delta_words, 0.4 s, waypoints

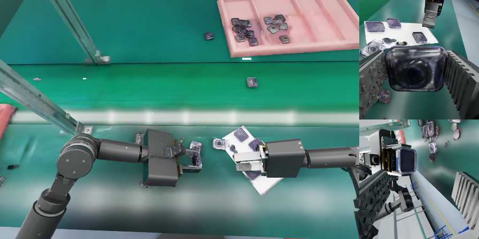R 154 510 107, -95 30 1, 29 93 -23, 55. L 27 511 113, 89 46 -2, 13 -28 -95, 47. Camera 636, -2 90 43, 100 2 0

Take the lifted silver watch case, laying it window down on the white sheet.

R left 38 up 18 away 2 tipnear 11 cw 2 tipleft 17 close 2 L right 23 up 20 near 1 tipnear 5 ccw 2 tipright 21 close 15
